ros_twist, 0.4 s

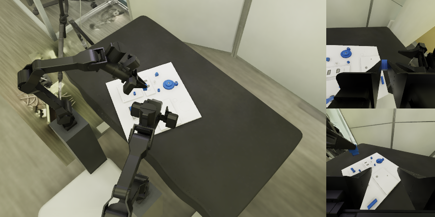R 282 -101 225, 81 40 -43, 42 -90 -5, 61. L 298 0 261, 44 -68 -58, -59 -71 38, 9. Camera -127 -505 1178, 37 35 -86, 68 -73 0

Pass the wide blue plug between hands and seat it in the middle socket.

right_twist: {linear: {x: -0.021, y: 0.037, z: -0.013}, angular: {x: 0.05, y: -0.14, z: 0.22}}
right_gripper: {position: 0.045}
left_twist: {linear: {x: 0.000, y: 0.000, z: 0.000}, angular: {x: 0.00, y: 0.00, z: 0.00}}
left_gripper: {position: 0.000}
